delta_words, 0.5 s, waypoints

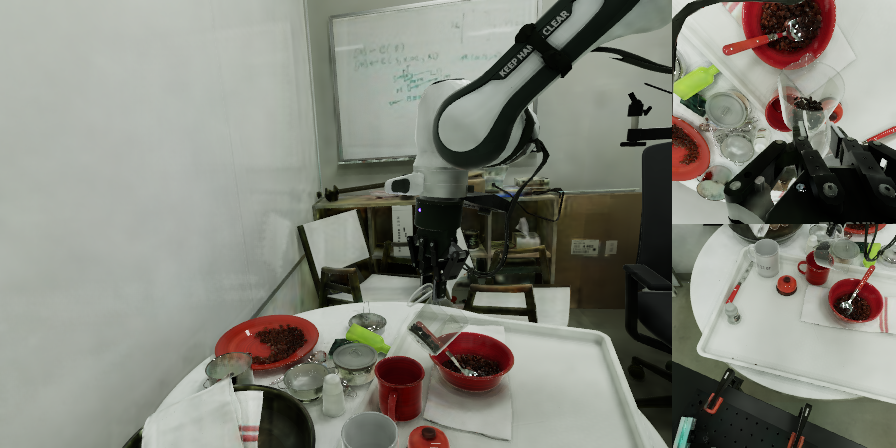R 146 281 616, -10 99 -5, 43 0 -90, 24. Camera 520, -2 24 97, 100 7 0

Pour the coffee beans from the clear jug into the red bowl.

R left 5 down 4 away 10 tipnear 2 ccw 2 tipleft 5 close 24
